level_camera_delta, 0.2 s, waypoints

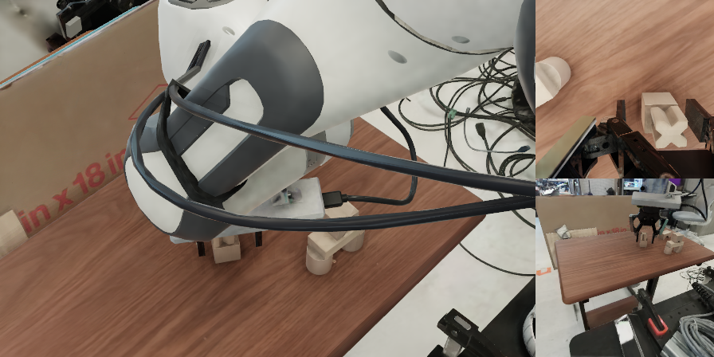R -42 722 499, 1 100 0, -98 1 -20, 58. Camera 751, 0 78 63, 100 0 0

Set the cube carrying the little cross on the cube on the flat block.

R496506505499499500499
